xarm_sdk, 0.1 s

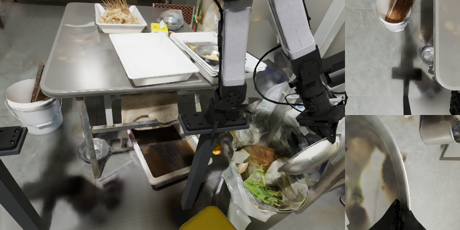R -162 -579 63, -55 -44 -71, -74 -15 66, 4. L 279 357 313, 46 0 -89, 0 -100 0, 94. Camera -414 -17 427, 72 -27 -64, -25 -96 12
right.set_servo_cartesian([-162.4, -578.7, 63.1, 137.1, -14.1, -65.9])
right.set_gripper_position(35)
left.set_servo_cartesian([278.7, 356.8, 313.4, 179.9, -27.3, 0.2])
left.set_gripper_position(850)

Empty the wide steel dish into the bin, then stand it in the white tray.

right.set_servo_cartesian([-158.9, -579.7, 61.5, 137.7, -14.7, -65.3])
right.set_gripper_position(0)
left.set_servo_cartesian([278.6, 356.7, 313.6, 179.9, -27.3, 0.2])
